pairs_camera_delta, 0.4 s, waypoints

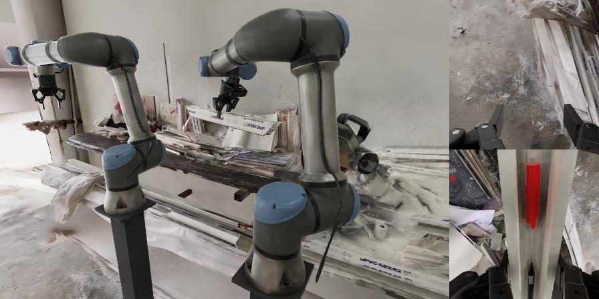R -9 -168 1187, -19 82 54, -82 17 -55, 43. L -906 -223 1277, -17 87 47, 75 -20 63, 64. Camera 501, 0 -96 -29

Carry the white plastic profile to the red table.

R: position x=+60 y=-49 z=-78 rotation rx=+0.1 ry=+0.4 rz=+0.2 grip=-40 | L: position x=+0 y=-1 z=+0 rotation rx=+0.0 ry=-0.1 rz=+0.0 grip=-1
